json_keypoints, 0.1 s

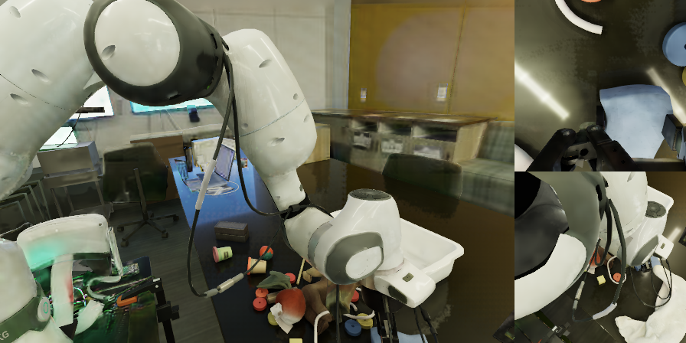R 641 -159 29, 12 -9 -99, 64 77 0, 56. Camera 261 -432 555, 36 88 -30, 92 -40 -7
{"arm": {"points": [626.7, -147.6, 147.3, 616.9, -188.3, 28.6, 665.1, -129.6, 28.8]}}

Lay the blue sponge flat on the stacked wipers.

{"arm": {"points": [625.9, -132.3, 194.0, 627.2, -156.9, 75.2, 650.0, -129.5, 75.2]}}
